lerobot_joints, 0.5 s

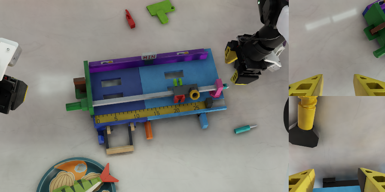R joints -3 136 115 -75 -20 79, 440 -272 39, -7 35 -93, -99 -13 3, 50. L joints -7 76 66 -50 7 11, 327 244 180, 47 -17 -86, -34 -94 0, 35. Camera 3 2 859, 40 -5 -91, -3 -100 4
{"right_j1.pos": -2.6, "right_j2.pos": 135.6, "right_j3.pos": 115.0, "right_j4.pos": -74.8, "right_j5.pos": -19.9, "right_j6.pos": 78.8, "right_grip.pos": 53, "left_j1.pos": -7.1, "left_j2.pos": 76.2, "left_j3.pos": 66.0, "left_j4.pos": -49.7, "left_j5.pos": 6.8, "left_j6.pos": 10.8, "left_grip.pos": 38}

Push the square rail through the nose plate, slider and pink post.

{"right_j1.pos": -2.1, "right_j2.pos": 135.9, "right_j3.pos": 113.9, "right_j4.pos": -72.5, "right_j5.pos": -23.1, "right_j6.pos": 78.9, "right_grip.pos": 53, "left_j1.pos": -7.1, "left_j2.pos": 76.1, "left_j3.pos": 66.0, "left_j4.pos": -49.7, "left_j5.pos": 6.8, "left_j6.pos": 10.8, "left_grip.pos": 39}
